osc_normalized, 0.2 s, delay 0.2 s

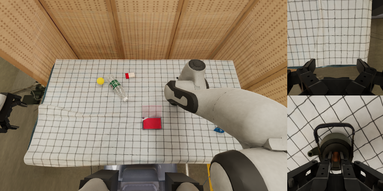R 560 -210 78, 0 0 -100, -83 55 0, 14. L 340 524 304, -1 -1 -100, -100 1 1, 85. Camera 230 -1 862, 38 1 -93, 4 -100 0

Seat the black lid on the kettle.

[0.001, 0.000, -0.001, -0.003, 0.000, -0.004, 0.92, 0.000, 0.000, 0.000, 0.000, 0.000, 0.000, -1.00]
